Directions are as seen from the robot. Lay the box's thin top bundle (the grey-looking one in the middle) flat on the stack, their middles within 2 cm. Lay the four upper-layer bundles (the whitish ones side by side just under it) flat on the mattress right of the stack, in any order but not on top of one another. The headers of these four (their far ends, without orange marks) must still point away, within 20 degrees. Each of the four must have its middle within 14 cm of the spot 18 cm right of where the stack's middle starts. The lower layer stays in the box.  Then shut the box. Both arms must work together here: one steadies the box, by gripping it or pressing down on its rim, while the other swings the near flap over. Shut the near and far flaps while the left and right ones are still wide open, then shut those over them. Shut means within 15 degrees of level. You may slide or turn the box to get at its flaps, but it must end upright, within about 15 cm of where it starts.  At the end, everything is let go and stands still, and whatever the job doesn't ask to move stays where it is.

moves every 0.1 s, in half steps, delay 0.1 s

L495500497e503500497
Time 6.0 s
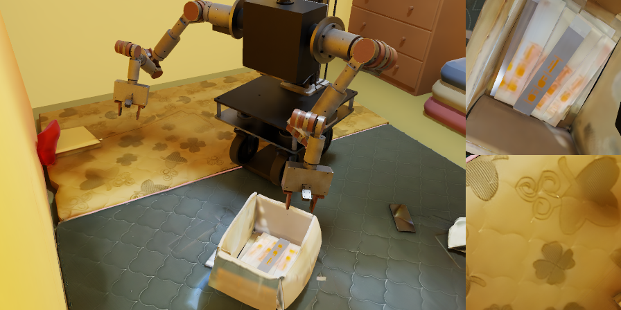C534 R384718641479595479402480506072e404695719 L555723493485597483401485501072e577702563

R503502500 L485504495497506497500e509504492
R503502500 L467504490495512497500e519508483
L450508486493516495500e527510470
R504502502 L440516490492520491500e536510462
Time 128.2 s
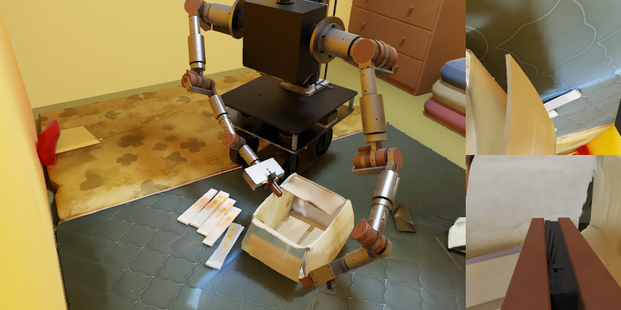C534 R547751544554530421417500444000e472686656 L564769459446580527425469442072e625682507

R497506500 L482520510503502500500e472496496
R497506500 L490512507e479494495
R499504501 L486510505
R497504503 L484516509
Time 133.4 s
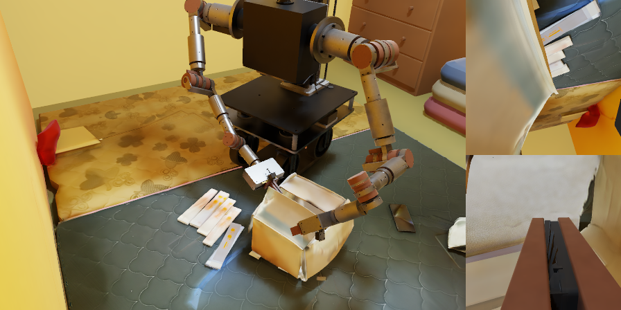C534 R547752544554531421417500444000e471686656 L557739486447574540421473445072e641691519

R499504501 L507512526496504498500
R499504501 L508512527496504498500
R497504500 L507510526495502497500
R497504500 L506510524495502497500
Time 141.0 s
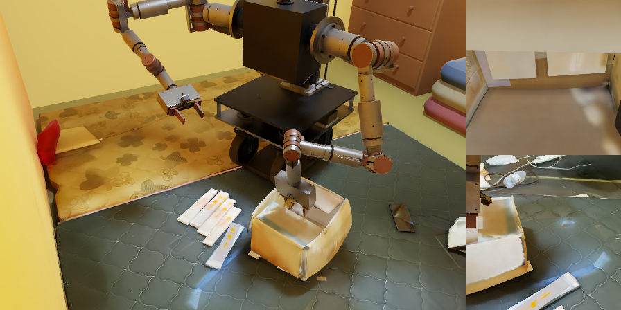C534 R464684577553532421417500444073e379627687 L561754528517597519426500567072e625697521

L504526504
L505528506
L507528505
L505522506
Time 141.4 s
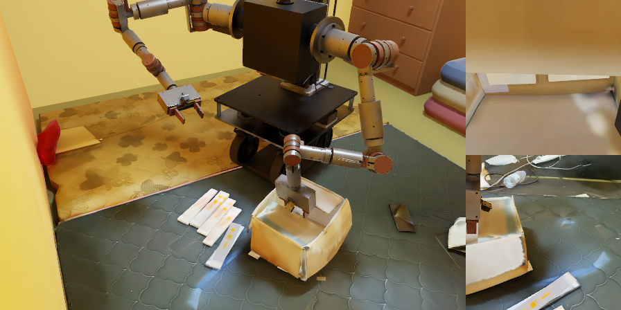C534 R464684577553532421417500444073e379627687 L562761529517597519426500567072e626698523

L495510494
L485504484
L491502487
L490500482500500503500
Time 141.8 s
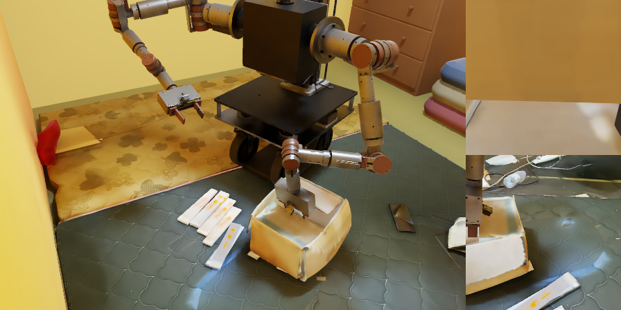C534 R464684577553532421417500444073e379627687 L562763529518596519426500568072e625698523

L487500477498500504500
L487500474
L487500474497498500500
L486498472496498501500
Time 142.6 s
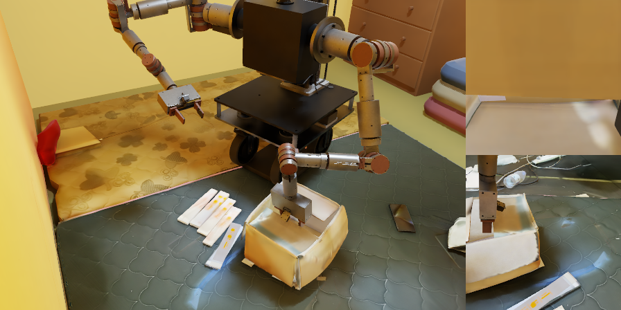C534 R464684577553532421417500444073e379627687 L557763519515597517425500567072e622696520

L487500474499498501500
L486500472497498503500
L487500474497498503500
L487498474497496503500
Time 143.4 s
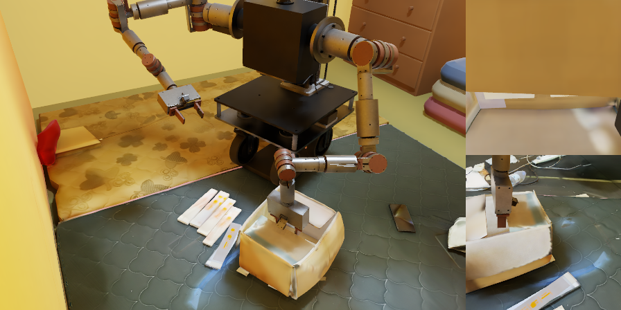C534 R464684577553532421417500444073e379627687 L552763509511598514423499564072e618693517

L487500477499496501500
L484498474497496503500
L486498472
L487500474499498501500
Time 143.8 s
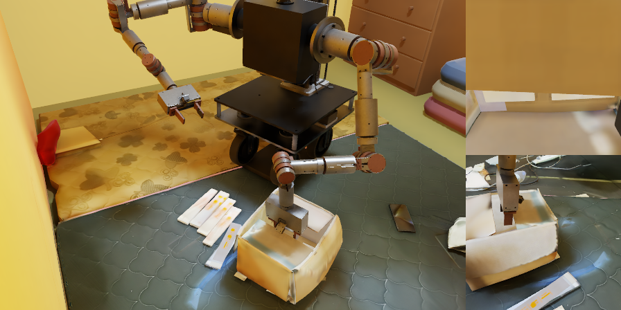C534 R464684577553532421417500444073e379627687 L549763503510599513422500563072e616692515

L486500475496496501500
L486500475
L490500480499498501500
L487498479497496503500
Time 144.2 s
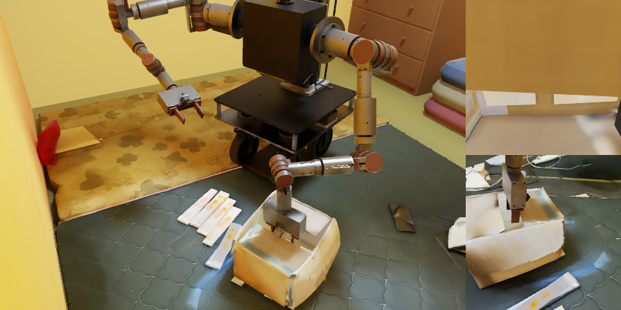C534 R464684577553532421417500444073e379627687 L547763498509599511421500561072e613691514

L486500478
L486500475499496501500
L484498474497496503500
L486498475497496503500
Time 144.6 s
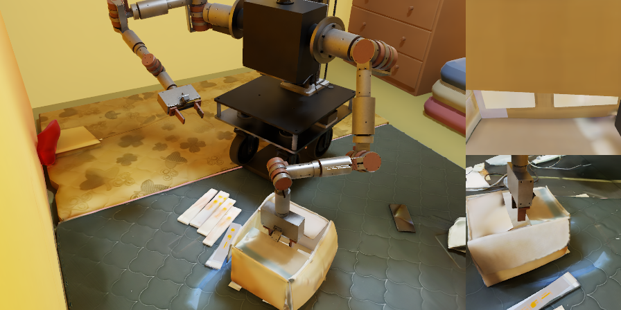C534 R464684577553532421417500444073e379627687 L544763493507599510420500559072e611689513

L486500475
L486500475499496501500
L488498481
L490498480496496501500
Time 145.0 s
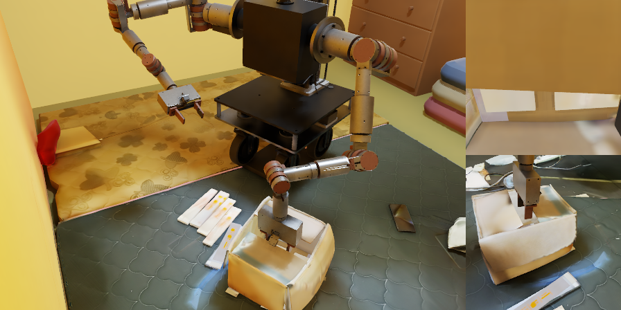C534 R464684577553532421417500444073e379627687 L541763488506599509418500557072e608688512

L486498475496496501500
L486500475497496503500
L486500475
L486500475499496501500
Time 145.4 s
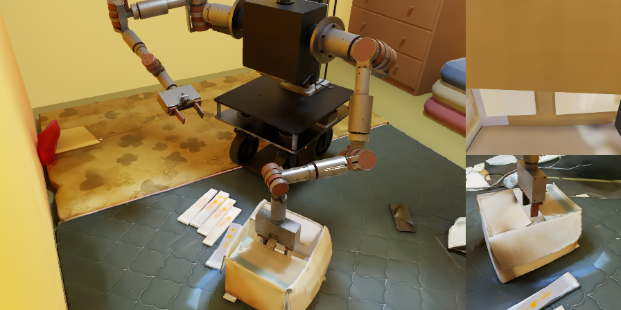C534 R464684577553532421417500444073e379627687 L538763484504600506416500555072e605686511

L484498474497494503500
L486498475
L488498481497498500500
L488498481497496500500
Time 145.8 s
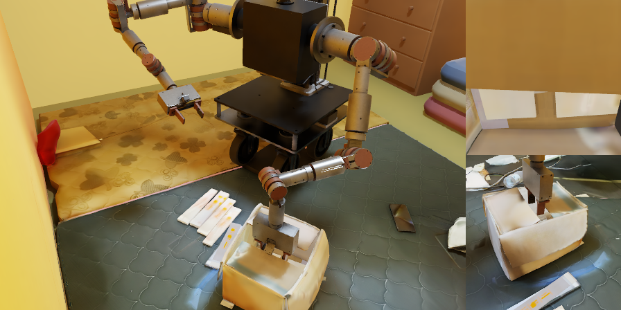C534 R464684577553532421417500444073e379627687 L536763478503600505415500553072e602684511

L486500478497494503500
L486500475497496503500
L486500475499496501500
L486498475499494501500
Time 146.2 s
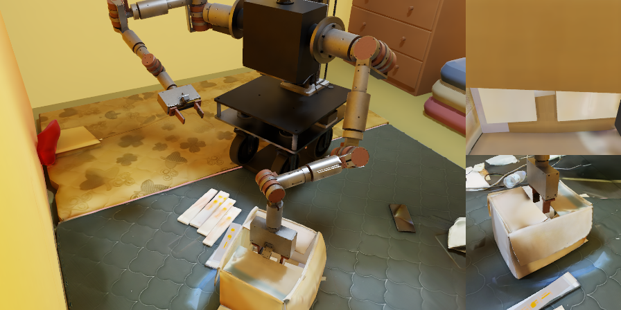C534 R464684577553532421417500444073e379627687 L533763474501600503413500550072e599682510

L484498476496496501500
L486498475496496501500
L488498481
L499494501
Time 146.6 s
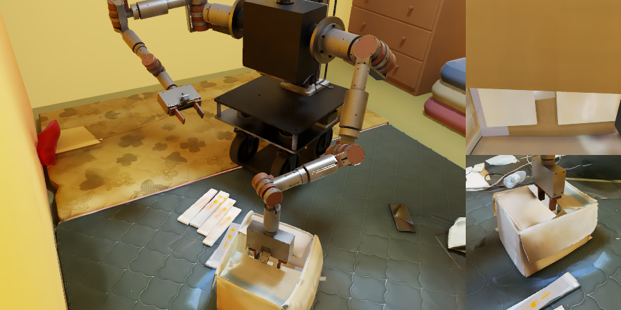C534 R464684577553532421417500444073e379627687 L530763469500600501412500547072e595680509

L508488517
L508492515
L504470504
L500440500
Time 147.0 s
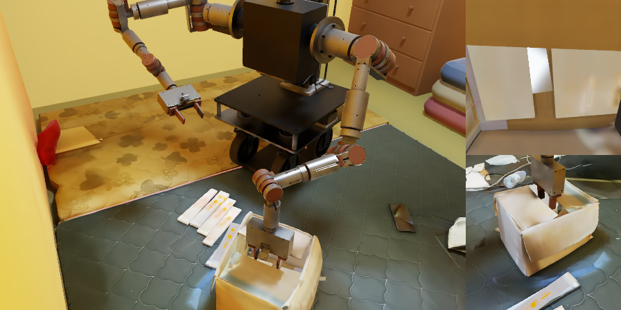C534 R464684577553532421417500444073e379627687 L530760470500600501412500547072e596680509

L501432499
L499430499
L493444522497514497500
L486456545496530493500
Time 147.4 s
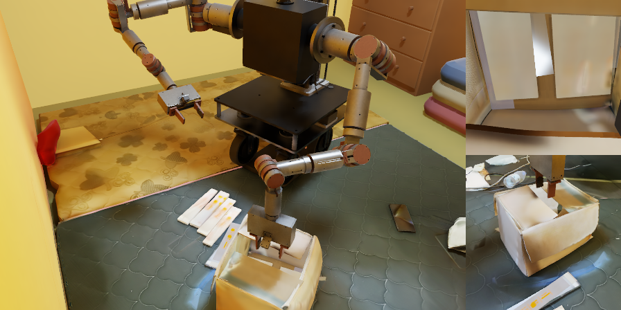C534 R464684577553532421417500444073e379627687 L531746471501600500413501549072e598678507

L483462553495536491500
L482462554495534491500
L483464556496534490500
L483464553496536490500
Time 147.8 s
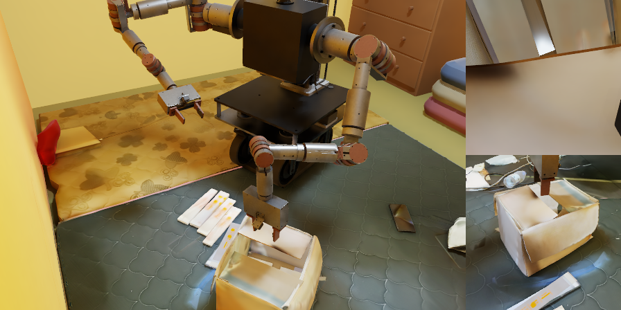C534 R464684577553532421417500444073e379627687 L528738482508600496427508568072e596677506

L483462553495536491500
L483462553495534491500
L482462554495534491500
L482462554495534491500
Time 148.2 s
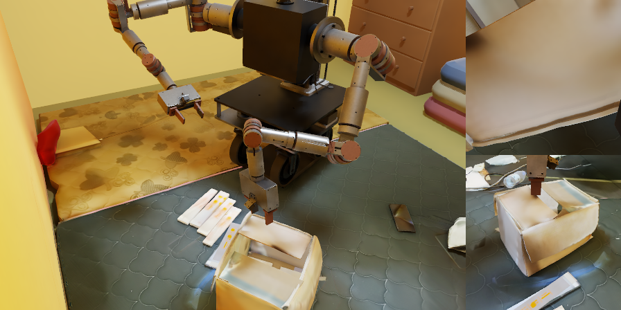C534 R464684577553532421417500444073e379627687 L525730494513599490449515584072e590675507

L483462556496536490500
L482462554496536490500
L482462554495534491500
L482462554495534491500
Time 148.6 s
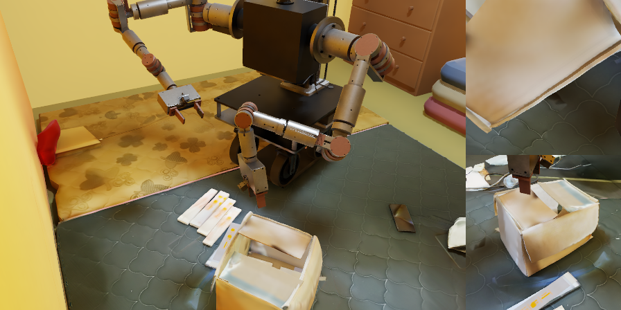C534 R464684577553532421417500444073e379627687 L521721506518597482477522595072e581672509

L482462554496536490500
L482460554496536490500
L482460554495536491500
L483462556495536491500
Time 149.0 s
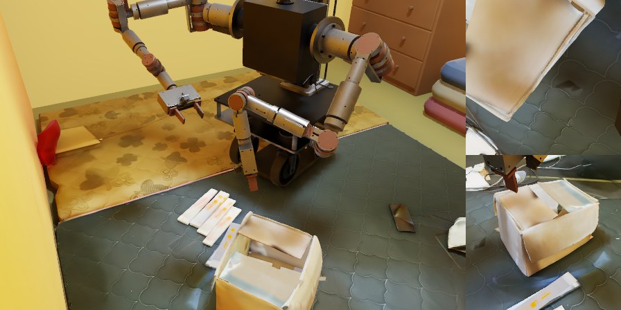C534 R464684577553532421417500444073e379627687 L518714516519595475501525597072e574669512

L483462556495534491500
L482462554495534491500
L482462554496536490500e456490534
L482462554496536490500e456490537
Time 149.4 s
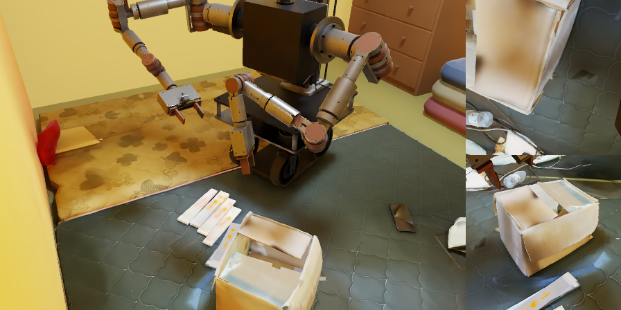C534 R464684577553532421417500444073e379627687 L515706528519592467528528592072e565665517

L490478533499520496500
L495492510
hold
hold
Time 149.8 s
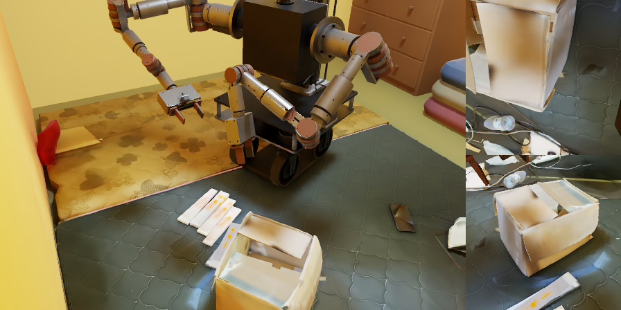C534 R464684577553532421417500444073e379627687 L513702534516592463540528587072e560664521

hold
L500506500e500504503
L494520503500504500500e503512506
L487538501501510499500e505520509
L483554502503514497500e509530513
L482572500503518497500e513540518
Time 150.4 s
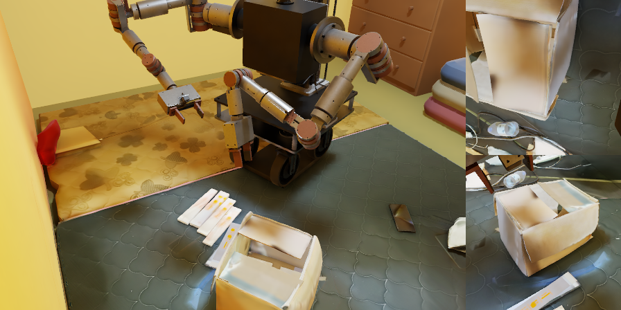C534 R464684577553532421417500444073e379627687 L510709533514592463546527585072e561668523

L479586500503524497500e519548521
L480596499502528496500e523554525
L483606499499534493500e525558531
L486612499496538493500e531560534
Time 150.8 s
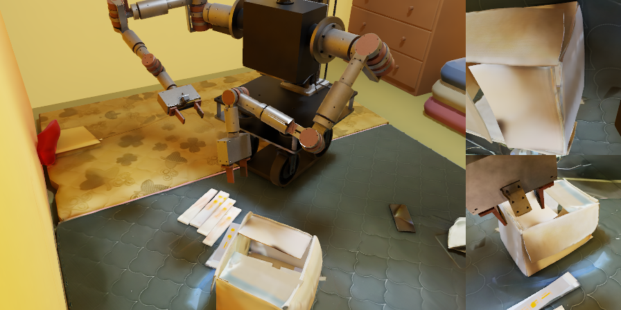C534 R464684577553532421417500444073e379627687 L505726533509592462561525575072e565677527

L489614499495542491500e535560536
L494616500493546490500e538560539
L500614503489550488500e542560540
L507612507488552487500e542556543
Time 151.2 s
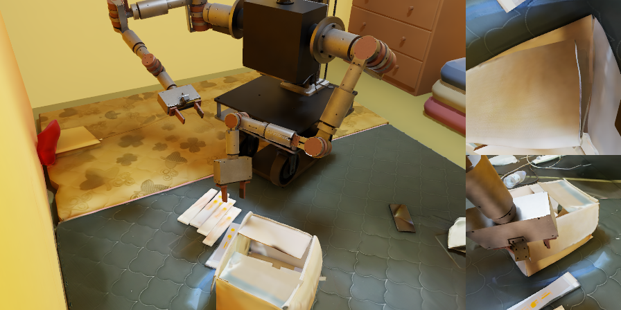C534 R464684577553532421417500444073e379627687 L502749532501590456584523549072e572689534

L509606513488554484500e543552542
L513600518487554482500e542548543
L516590524487554482500e543542542
L520582528488552484500e542538538
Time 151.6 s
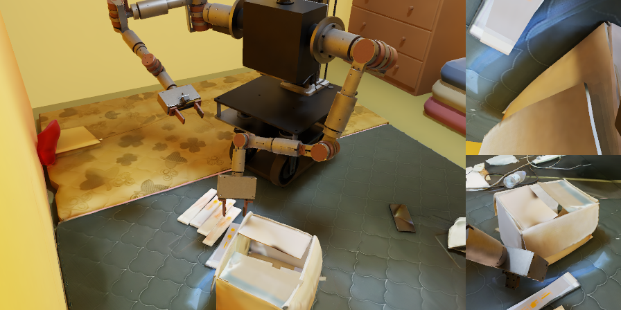C534 R464684577553532421417500444073e379627687 L503773535490585448599513502072e582701544

L518572529489546485500e539532535
L518560529489540485500e531526531
L514548528491534487500e524518527
L513536523495526491500e519514518
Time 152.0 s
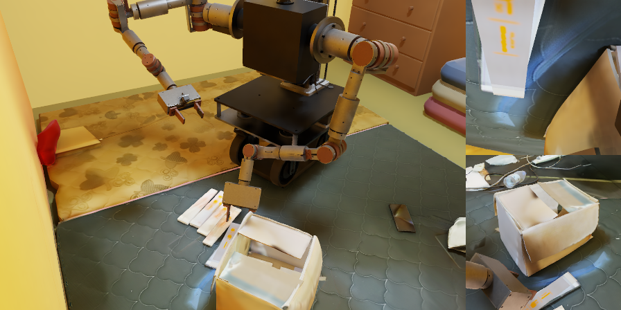C534 R464684577553532421417500444073e379627687 L506785540482582446596503474072e588706550

L509520513496514496500e514508509
L504508504e504504504
hold
hold
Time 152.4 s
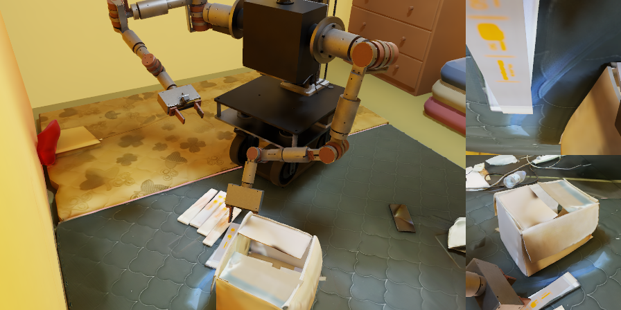C534 R464684577553532421417500444073e379627687 L507789542480582446594499465072e590708552

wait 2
L499504487
L498508477
L499510474e515508514
L499510474e519512521
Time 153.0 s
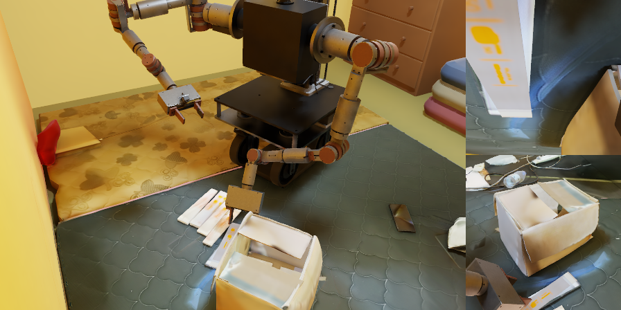C534 R464684577553532421417500444073e379627687 L507790540480582446593499464072e591708552

L501512477
L500512473
L497510473e512508516
L497510473500502500500e514510522
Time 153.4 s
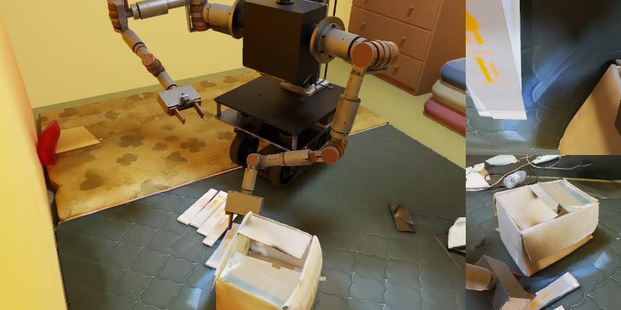C534 R464684577553532421417500444073e379627687 L506792534480582446593499464072e592709554

L500512476
L501512475
L504504475
L506498473e515506502
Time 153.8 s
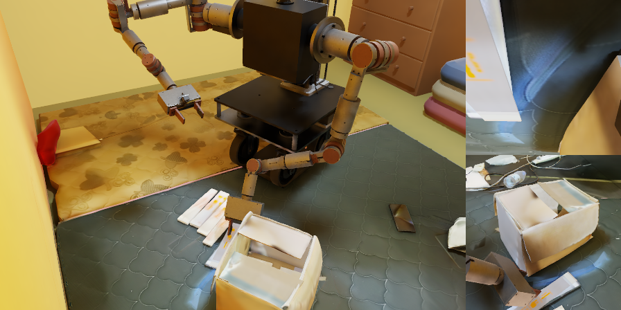C534 R464684577553532421417500444073e379627687 L507795529480582446593499463072e594710555

L510496472e520506504
L511496474
L508498482
L501460486
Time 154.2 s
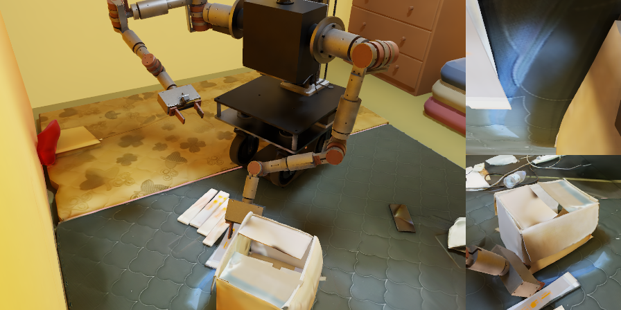C534 R464684577553532421417500444073e379627687 L507793523479582446593500463072e596710554

L495422486
L483448496500498503500
L474488507500496506500
L472500511498496504500
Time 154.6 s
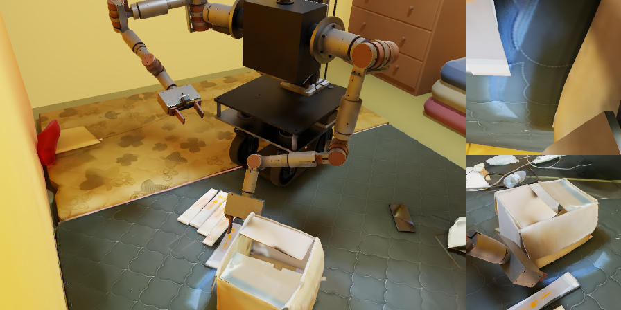C534 R464684577553532421417500444073e379627687 L505784523479581446594501465072e596710553

L474500510498496504500
L472498511498496504500
L472498511498496504500
L472498511497496505500
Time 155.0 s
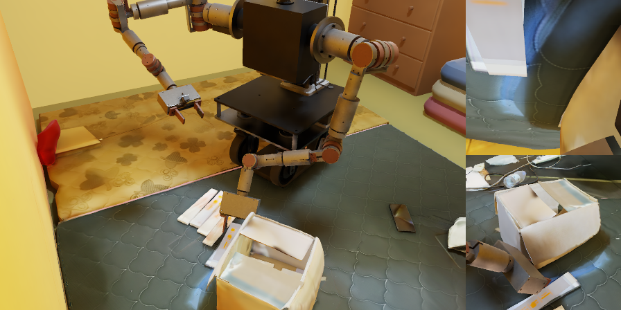C534 R464684577553532421417500444073e379627687 L501784524479580444595502468072e592709555

L480500507
L465472515498496507500
L449442521495490512500
L449418521493492517500
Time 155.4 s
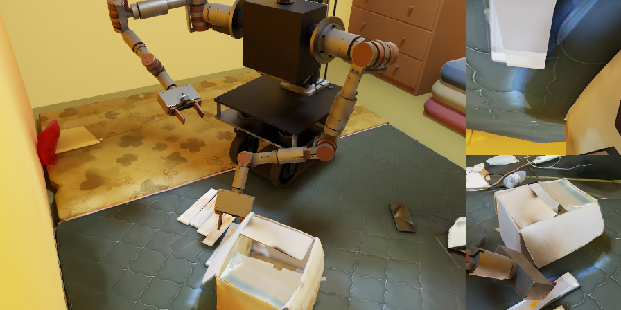C534 R464684577553532421417500444073e379627687 L495781527478578441596506471072e587708558

L456404520493496517500
L478418512495498512500
L493434504497498511500
L500440500495498510500
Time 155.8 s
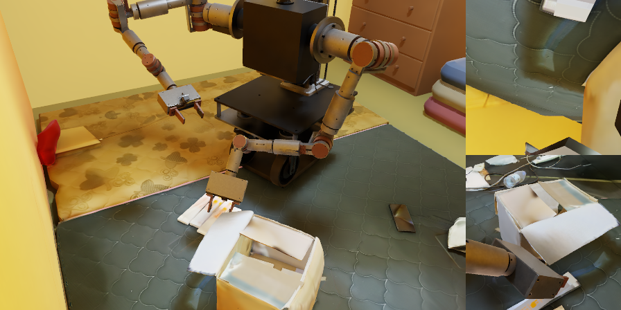C534 R464684577553532421417500444073e379627687 L487762530471572437595516474072e584707560

L500440500497498508500
L509444495500496508500
L518446490500494508500
L523448487500494508500
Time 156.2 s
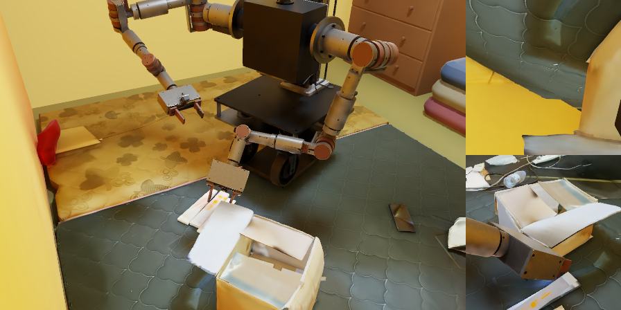C534 R464684577553532421417500444073e379627687 L488749529468569435595521476072e586708559

L523448487500494508500
L523466487
L522482488
L522488488
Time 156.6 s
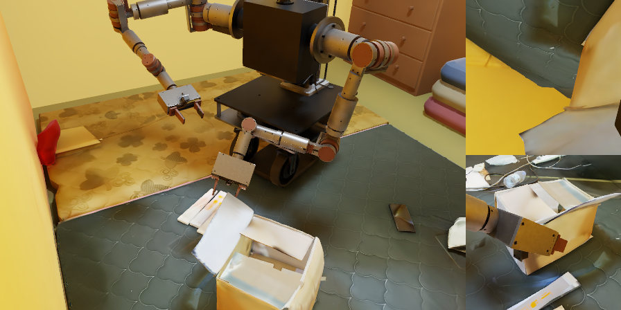C534 R464684577553532421417500444073e379627687 L493740526467567434594525479072e590709557

L522488488
L516490491
L516490491
L520488490
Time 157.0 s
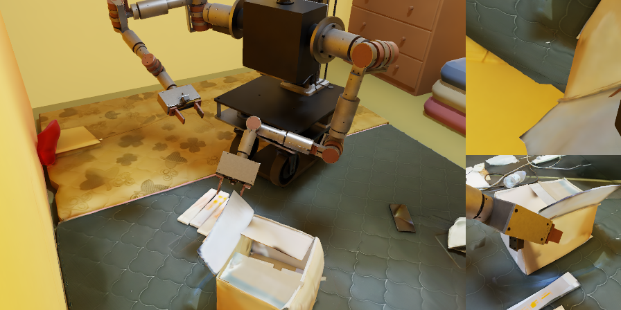C534 R464684577553532421417500444073e379627687 L497738524467567434594525479072e593710556

L522486488e520508504
L522486488e521508505
L517492492
L518496490
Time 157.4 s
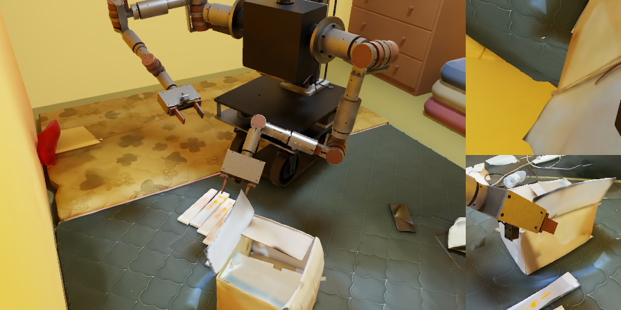C534 R464684577553532421417500444073e379627687 L501735522467567434594525479072e597711555

L522498486
L524498484503500497500
L525498486
L519498488
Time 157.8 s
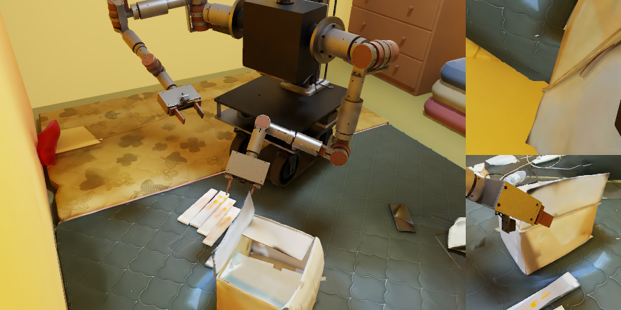C534 R464684577553532421417500444073e379627687 L505734520468568434595525479072e600711554

L519500488501500499500
L522498486504500499500
L524498484
L524498484501500499500
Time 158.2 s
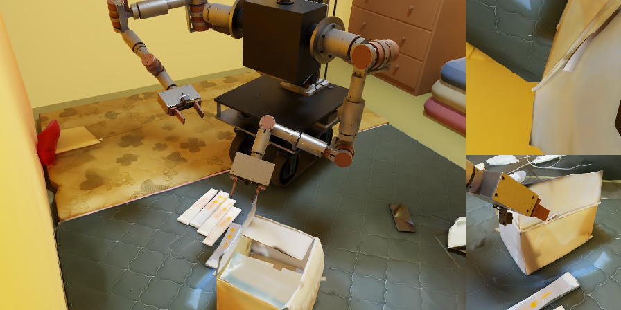C534 R464684577553532421417500444073e379627687 L510734517468570436595525479072e604711552

L519498488
L519504488501500499500
L521512487504500499500
L521514484
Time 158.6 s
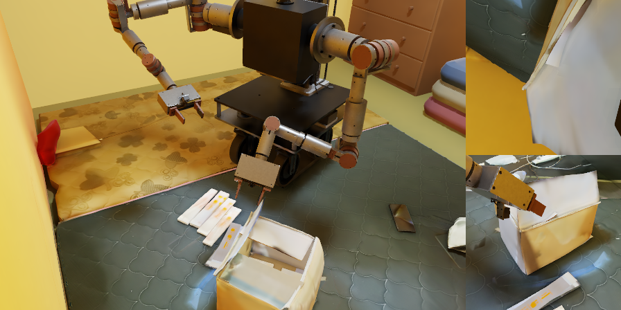C534 R464684577553532421417500444073e379627687 L514734514469571437595524480072e608711550

L522512483
L524512484503500497500
L522512486
L519512485
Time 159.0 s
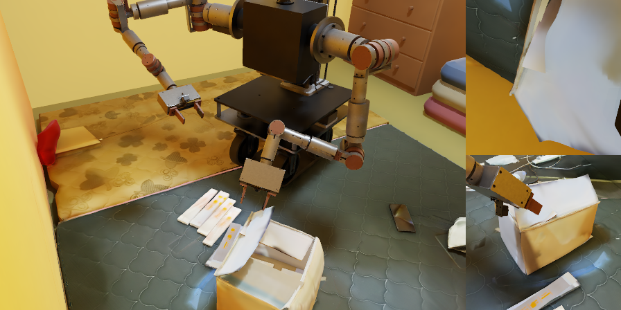C534 R464684577553532421417500444073e379627687 L518737511469572438595523480072e613711548

L519518488501500499500
L516524491
L512526492
L512526492501500499500
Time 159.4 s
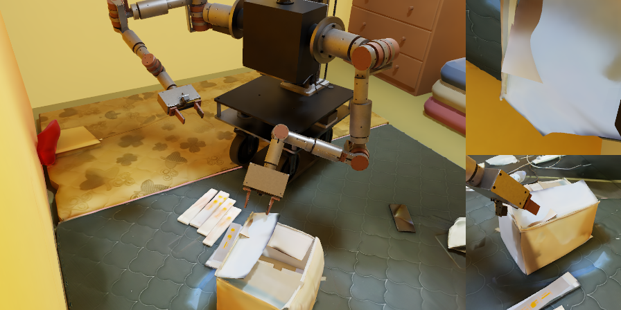C534 R464684577553532421417500444073e379627687 L522741508469573439595523480072e618711546

L512524492
L512524492501500499500
L509516495
L504506499
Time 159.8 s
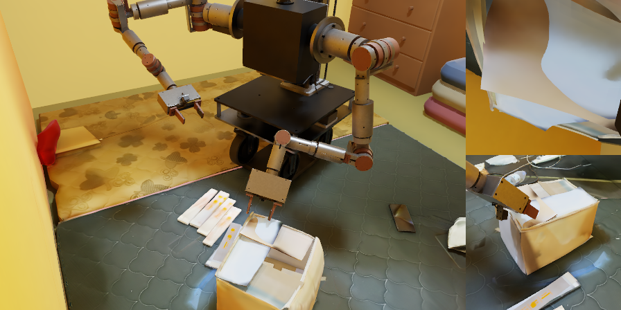C534 R464684577553532421417500444073e379627687 L524745507470574440595523480072e620711546

hold
L511480506
L521460511
L522454515
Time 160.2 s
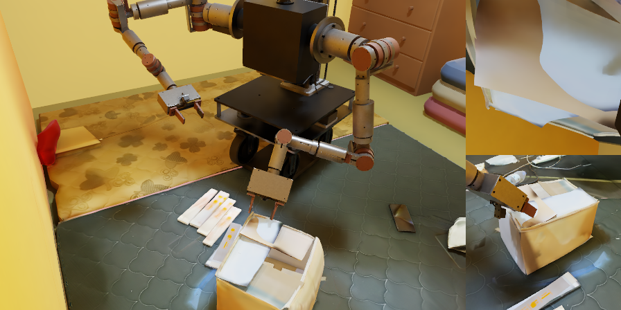C534 R464684577553532421417500444073e379627687 L526743508470574440596522481072e621711546

L522454515
L511474509
L503494503
hold
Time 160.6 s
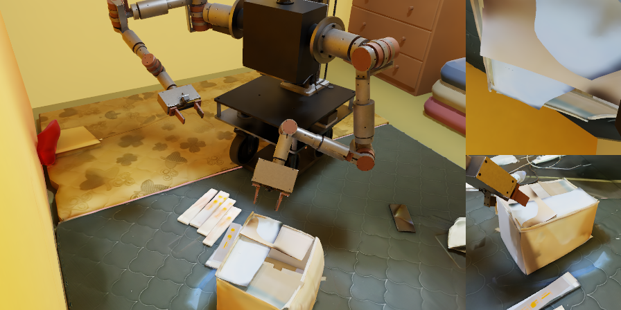C534 R464684577553532421417500444073e379627687 L529736510470574440595523481072e623711546

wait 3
L513508496499498499500e511500501
L552526489490494495500e547500504
L596546484482492492500e590496508
L628556487475494487500e623486508
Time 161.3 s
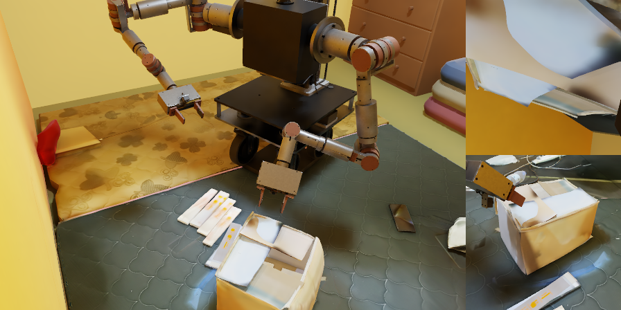C534 R464684577553532421417500444073e379627687 L536739508473571435596520482072e630711547

L643554498472500487500e637474509
L638544513474508489500e637462509
L621532523477512489500e620456505
L592522528482512492500e591460502
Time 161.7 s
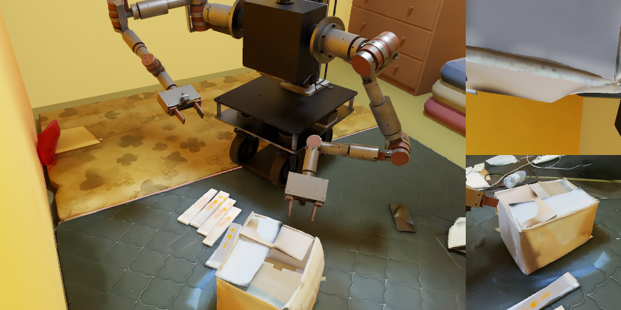C534 R464684577553532421417500444073e379627687 L564748508477559422597509478072e655706548

L554512521490510495500e555472502
L522506510e521488500
L506502500
hold
